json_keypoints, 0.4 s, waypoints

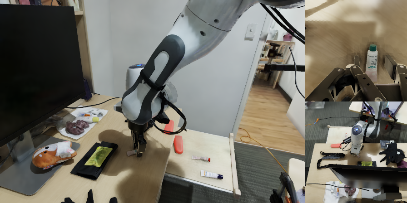R 618 -68 14, -1 0 -100, -81 59 1, 46. Camera 266 379 526, 49 -74 -46, -82 -57 5
{"arm": {"points": [619.1, -67.4, 133.8, 644.3, -87.0, 13.5, 591.3, -48.3, 14.0]}}

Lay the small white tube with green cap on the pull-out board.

{"arm": {"points": [618.2, -66.7, 134.2, 628.5, -74.7, 14.2, 607.9, -59.7, 14.1]}}
